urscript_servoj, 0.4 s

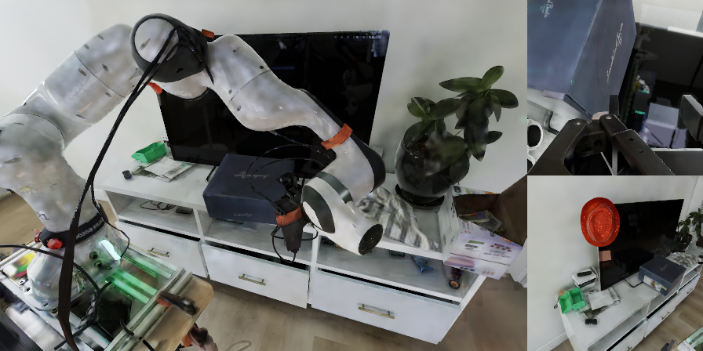R joints -39 58 -35 -94 76 66 -74, 393 -357 432, 53 81 -25, 6 26 96, 58. Camera -174 -631 906, 71 42 -56, 48 -88 -5
servoj([-0.6749, 1.0037, -0.6087, -1.6355, 1.3214, 1.1478, -1.2959])
rq_move(84)

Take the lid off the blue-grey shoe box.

servoj([-0.9518, 1.5173, -0.3493, -1.0228, 1.5234, 1.0572, -1.0494])
rq_move(92)
